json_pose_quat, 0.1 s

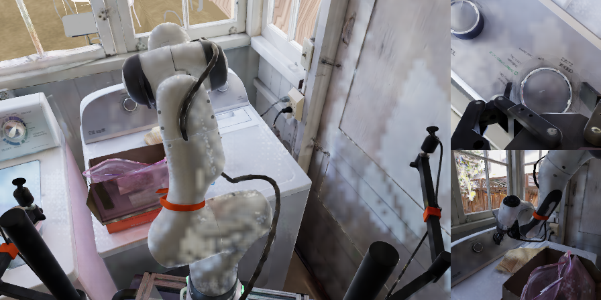R 710 332 119, 67 8 -74, -68 47 -56, 88. Camera -377 -92 892, 72 13 -68, 17 -99 0
{"arm": {"position": [0.710, 0.332, 0.119], "rotation": [0.329, -0.490, 0.793, -0.150], "gripper": 0.088}}

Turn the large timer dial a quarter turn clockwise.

{"arm": {"position": [0.709, 0.333, 0.118], "rotation": [0.329, -0.491, 0.793, -0.148]}}
